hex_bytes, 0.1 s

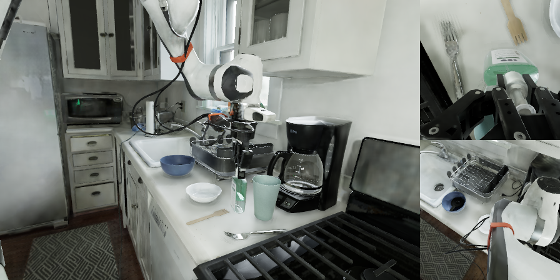R 102 254 689, -1 100 1, -15 -1 99, 27. Camera 408, 1 22 98, 100 -4 0

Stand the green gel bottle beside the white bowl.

8808987E57FA7FE889FFF
